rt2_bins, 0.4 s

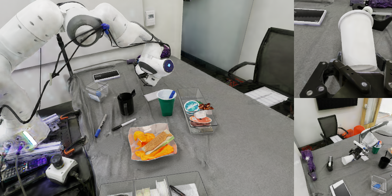R 681 258 60, -1 86 -51, 100 0 -1, 69. Camera 242 -737 606, 33 76 -56, 90 -44 -6

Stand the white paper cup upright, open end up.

0 128 128 112 128 128 128 46
